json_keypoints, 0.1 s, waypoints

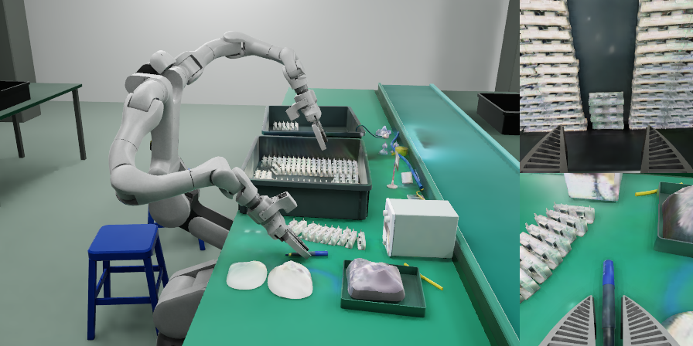R 530 -314 18, 66 12 -74, 17 -99 0, 34. L 593 313 202, 42 -4 -91, 8 100 0, 100. Camera 534 -1766 818, -10 93 -34, 99 10 0
{"right": {"points": [450.3, -328.2, 107.2, 525.3, -287.8, 18.5, 534.4, -340.7, 18.3]}, "left": {"points": [543.1, 317.2, 310.9, 598.0, 372.7, 201.7, 588.3, 252.9, 202.1]}}

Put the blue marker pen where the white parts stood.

{"right": {"points": [451.2, -329.2, 108.7, 527.4, -293.3, 20.4, 534.8, -336.6, 20.2]}, "left": {"points": [543.8, 316.6, 311.3, 598.4, 372.8, 202.0, 589.1, 251.8, 202.5]}}
